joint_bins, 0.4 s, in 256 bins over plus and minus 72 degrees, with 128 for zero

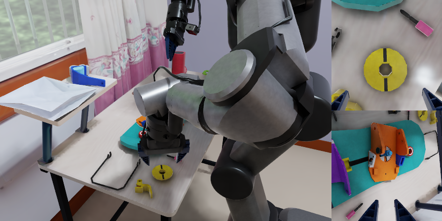R joints -57 -76 57 -85 53 -71 -71, 364 -186 231, -13 64 -76, 15 77 63, 17. L joints 15 68 -20 -132 -127 -56 -69, 195 253 73, 17 -29 -94, -86 -52 0, 79. Camera -64 816 601, 35 -79 -50, -91 -41 0

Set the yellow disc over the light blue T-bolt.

128 128 128 128 128 128 128 42 121 117 119 139 121 128 131 196
